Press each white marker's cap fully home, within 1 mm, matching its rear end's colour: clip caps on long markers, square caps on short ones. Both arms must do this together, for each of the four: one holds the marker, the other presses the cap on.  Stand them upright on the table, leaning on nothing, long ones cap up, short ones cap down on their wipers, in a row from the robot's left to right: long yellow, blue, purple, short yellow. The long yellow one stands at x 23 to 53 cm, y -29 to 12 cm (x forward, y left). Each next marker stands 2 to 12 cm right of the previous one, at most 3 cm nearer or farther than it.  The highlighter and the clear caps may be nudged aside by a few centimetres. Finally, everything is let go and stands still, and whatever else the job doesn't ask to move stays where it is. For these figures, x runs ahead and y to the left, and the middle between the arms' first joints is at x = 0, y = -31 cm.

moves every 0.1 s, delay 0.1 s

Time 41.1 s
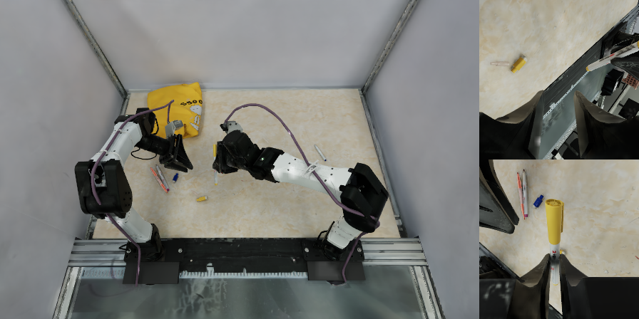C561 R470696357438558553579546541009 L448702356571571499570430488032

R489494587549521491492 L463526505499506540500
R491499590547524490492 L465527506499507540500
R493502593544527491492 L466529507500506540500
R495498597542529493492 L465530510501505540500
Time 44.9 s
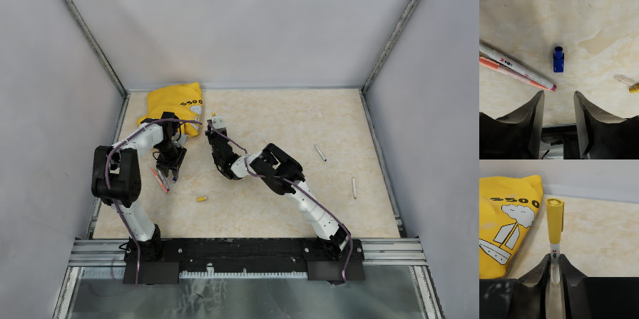C561 R465720415481500598598501519009 L427729361499600498596501474032

R501505499
R500502499
R499502499
R499502499
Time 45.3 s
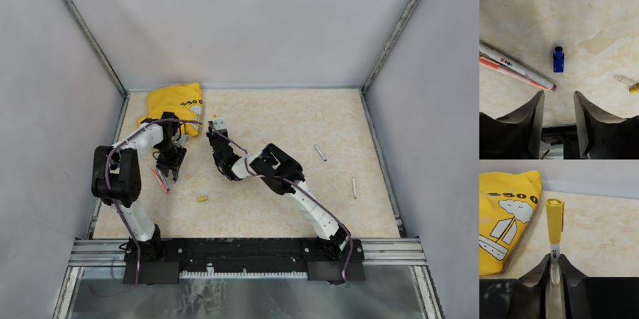C561 R466722415481501598598502519009 L427729361499600498596501474032

R499502499
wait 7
R500501500499500500514
R500502500499500500507
R500501499499500500516
R500498500500501500507
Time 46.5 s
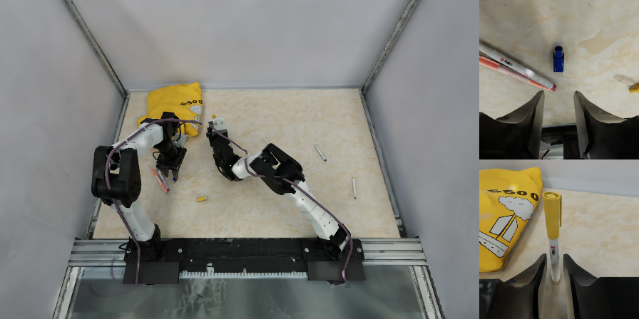C561 R466723414481503598598501519019 L427729361499600498596501474032

R501495498501501501509
R501494496
R505493486
R508489479
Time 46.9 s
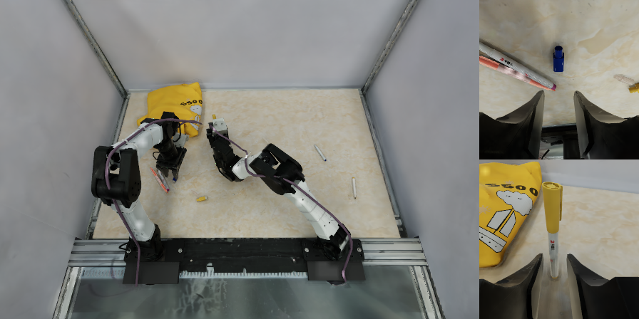C561 R467725414480505598598500520027 L427729361499600498596501474032

R529481467495504508500
R542463459489506515500
R555447462483512525500
R559441473479517531500
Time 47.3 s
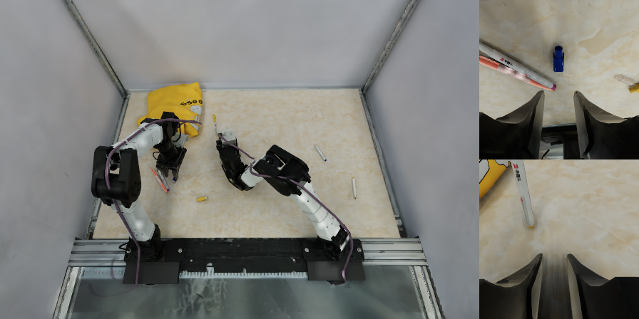C561 R478733402482520596598499518027 L427729361499600498596501474032

R562457483475522533500
R570484485470525529500
R572506484466526526506
R569515479464527525506
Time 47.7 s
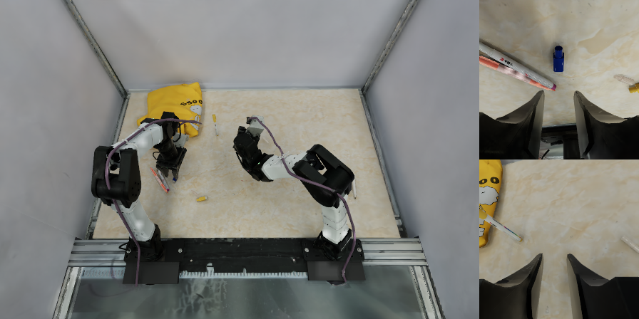C561 R496716397492535593594533495028 L427729361499600498596501474032

R565512478465528526507
R563507479467530527500
R559500482470533527505
R554492486473535527500
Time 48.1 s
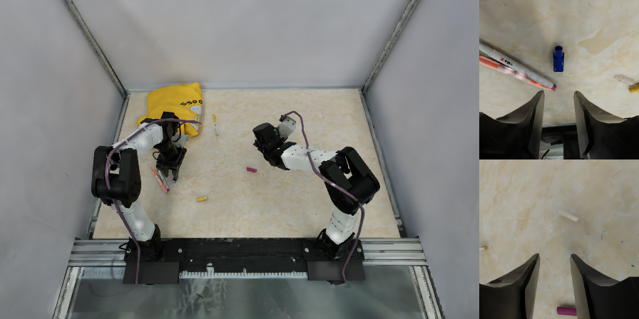C561 R518722392506565576578544456036 L427729361499600498596501474032

R550488488476536527500
R548487488477537526500
R548488488478538525500
R547488489479539523500
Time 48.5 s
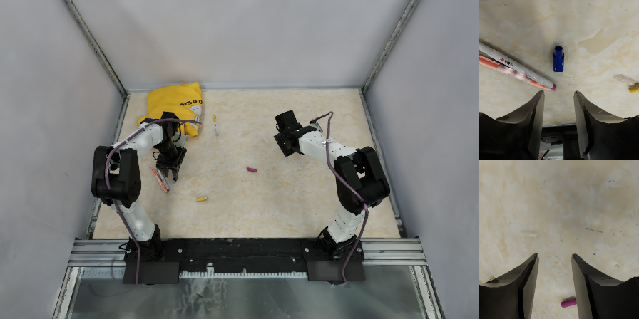C561 R536722390512584552543543421038 L427729361499600498596501474032

R546490489479539522500
R545495489479540520505
R545501488478540519505
R544505487476541518500
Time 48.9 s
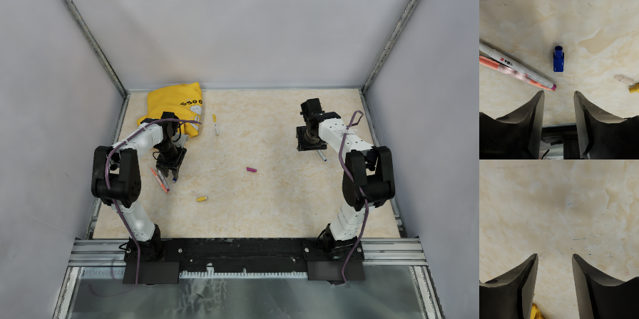C561 R552720390510595531497532405041 L427729361499600498596501474032

R543507487477540517500
R543506489478540515500
R539512489483530511500
R537517489487520507500
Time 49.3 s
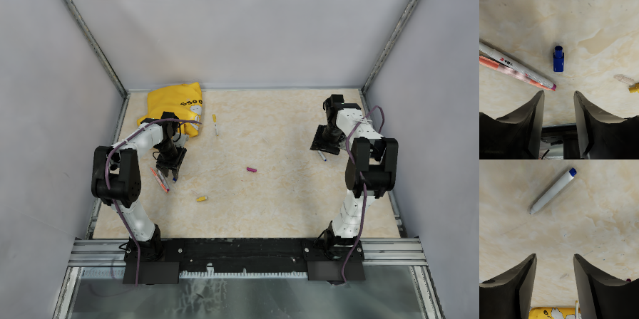C561 R568724389502600510455509411043 L427729361499600498596501474032

R523517491492510504500
R513515494496504502500
R503509496
R500506496
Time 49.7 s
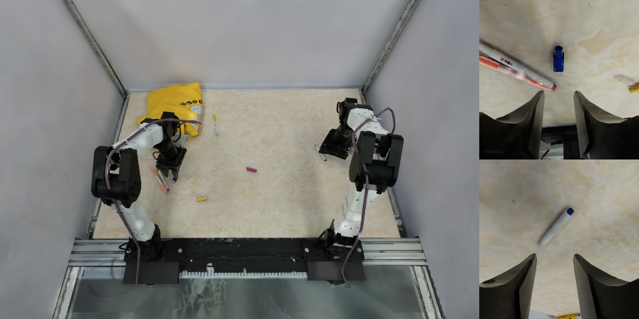C561 R576729387498600502443501418043 L427729361499600498596501474032

R500504497
R501503496
R501503495497499499500
R501503495497499499500
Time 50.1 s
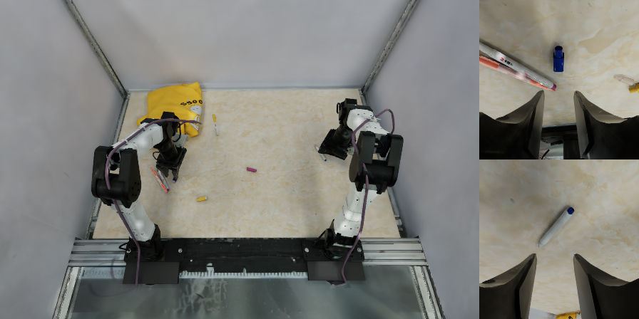C561 R576729388497600503443501418043 L427729361499600498596501474032

R501503495497499499500
R501502495497499499500
R501501496
R501500496
R501499498
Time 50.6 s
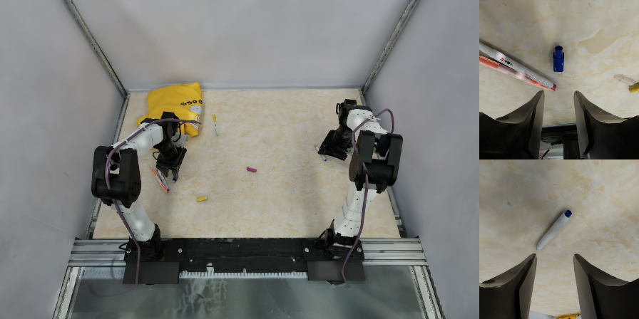C561 R576730387497600501443499418043 L427729361499600498596501474032

hold
hold
R500499502
R500498502
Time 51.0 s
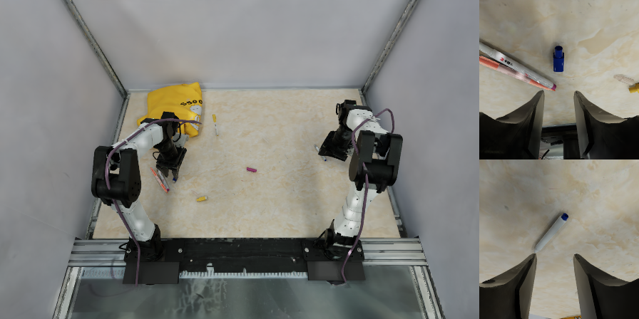C561 R576730386497600500443498418043 L427729361499600498596501474032

R500498503
R500498503
R500498503
R500498503
R500498503
R500499502
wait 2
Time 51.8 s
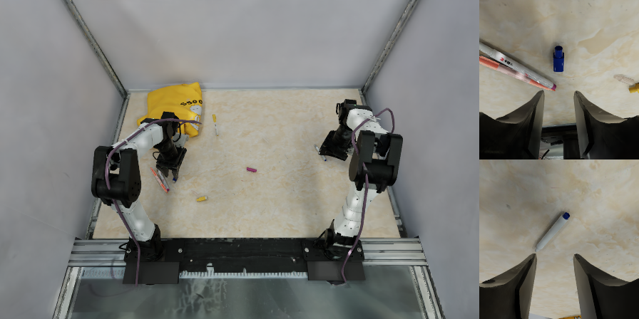C561 R576730386498600500443499418043 L427729361499600498596501474032

hold
R500505501 L500506502
R500511501 L500511504500501500500
R500518502 L500519505
R500525501 L500526507
R500527499 L500530506
R500528496 L500531505
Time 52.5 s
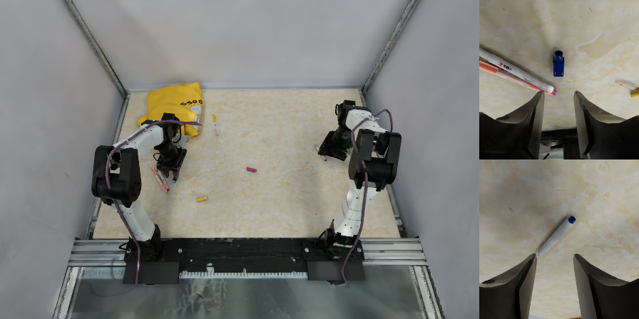C561 R576733388498600501443499418043 L427732361499600499596501474032

R500523497 L500526505
R499519498 L500522506
R499516497 L500518506
R499514496 L500517504
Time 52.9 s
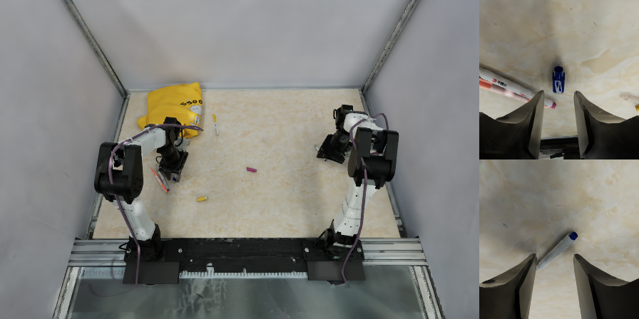C561 R576738388498600501443499418043 L427737361499600499596501474032

R499512495 L499514503
R499510494 L499512502
R499508494 L499511502
R499508493 L499510501
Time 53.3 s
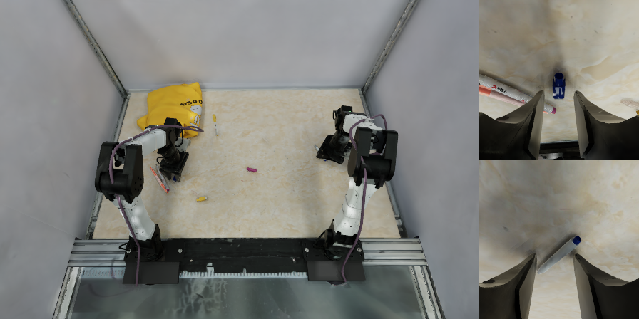C561 R576740388498600502443500418043 L427738362499600500596501474032

R499508493 L499510501
R499508493 L499509500
R499506494 L499505500
R499506494 L500503501
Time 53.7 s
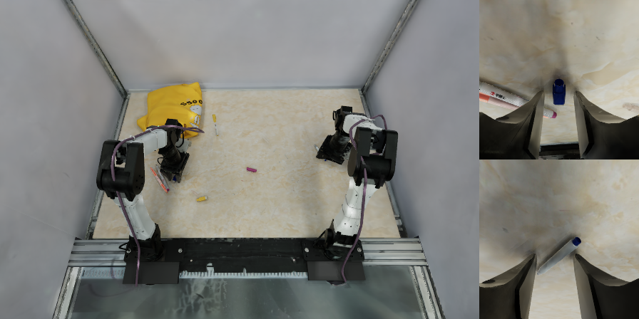C561 R576740388498600502443500418043 L427740362499600499596501473032

R499506494 L500503501
R499506494499501501460 L500502501500501500468
R499506494499501501460 L500502500500501500468
R500505494499501500471 L500502500500501500480
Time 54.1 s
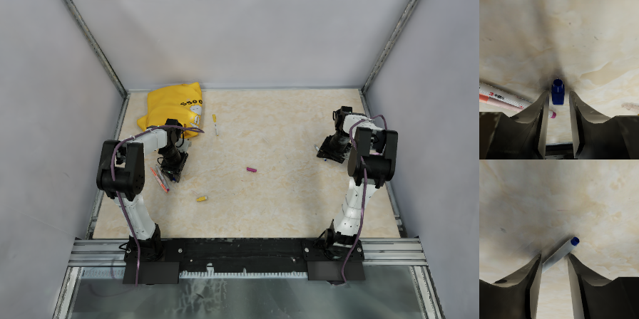C561 R576740387497600501444499417019 L427740362499600498596500472016

R502502495499501499493 L499502501500501500489
R502502497500501499493 L499502501500500500489
R501502497500501499493 L499501501500500500489
R502501497
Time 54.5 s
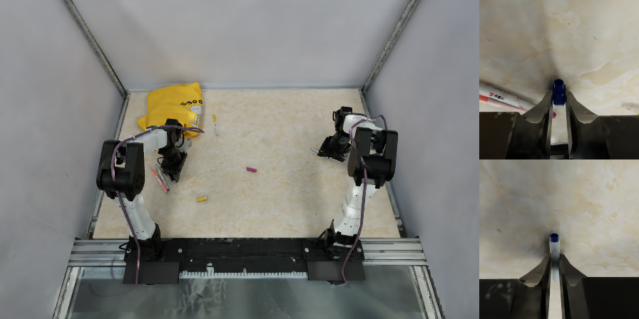C561 R576740387497600501444499417008 L427740362500600498596500472012

R502500497 L500500500
R500490497 L501494500
R498480496 L501488500
R486464494507491503493 L507473497500500498490
R474449492514482506493 L513458495499499495490
R461442492522471511493 L524448492499497489490
R450444492527464514493 L536442490500495483490
R444456493529459516493 L548445483499493477490
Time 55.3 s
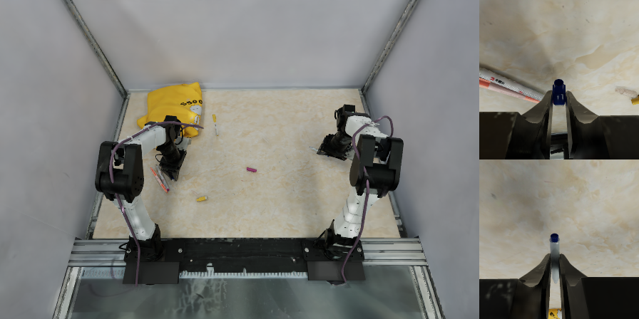C561 R571729384492599510457505410008 L429733361502600497596497473012

R442465494530457517493 L556451477497492474490
R440469496532456518493 L560457475496492472490
R439467498534455518493 L563460475495491471490
R438465498536455519493 L565463475495491470490
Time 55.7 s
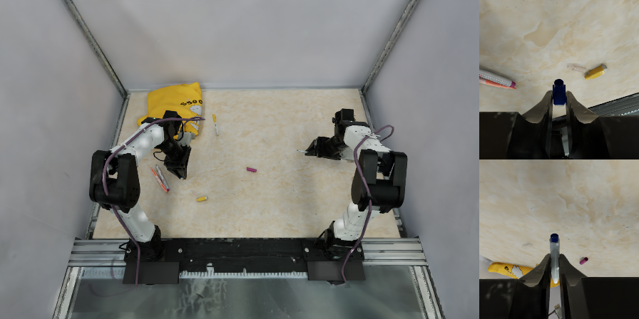C561 R556723379470593523490521403008 L441723357522597496595477478012

R437464497537455519493 L565466473494490469490
R436465495537455520493 L566468473494490469490
R436465493538455520493 L567469478496490468490
R435465492538455521493 L569469482497490468490
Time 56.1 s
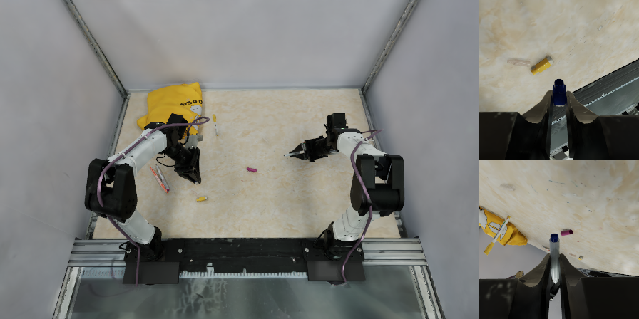C561 R539718376445579529523547415008 L457717349545589494588455487012

R436468491538455521493 L569470485498491468490
R435472488536455521493 L567471489498491469490
R435476486535455521493 L564471493498492470490
R434477486534456522493 L560473497499493473490
